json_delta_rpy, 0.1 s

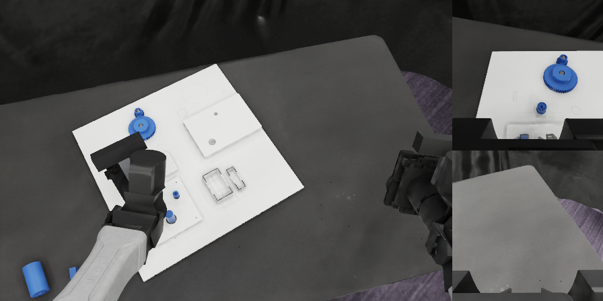R 286 -377 130, 69 -33 -65, -43 -90 1, 37. L 483 94 27, 80 17 -57, 22 -98 1, 24. Camera 159 -2 780, 40 -13 -91, -29 -96 1

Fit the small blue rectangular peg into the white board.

{"right": {"grip": 0.51}, "left": {"position": {"x": -1.9, "y": -1.3, "z": 3.7}, "rotation": {"roll": 0.2, "pitch": 1.0, "yaw": -0.9}, "grip": 0.31}}
